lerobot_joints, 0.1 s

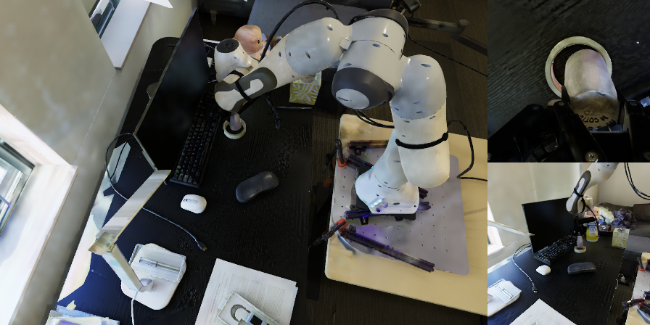R joints 7 29 -24 -116 18 141 2, 570 -172 102, -2 1 -100, 50 87 0, 42. Camera 377 529 1102, 9 -45 -89, -98 -21 1
{"j1.pos": 6.6, "j2.pos": 28.9, "j3.pos": -23.7, "j4.pos": -116.0, "j5.pos": 18.1, "j6.pos": 140.5, "j7.pos": 2.2, "grip.pos": 48}

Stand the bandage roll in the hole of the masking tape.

{"j1.pos": 5.8, "j2.pos": 29.5, "j3.pos": -23.5, "j4.pos": -116.0, "j5.pos": 18.7, "j6.pos": 142.2, "j7.pos": 1.4, "grip.pos": 3}
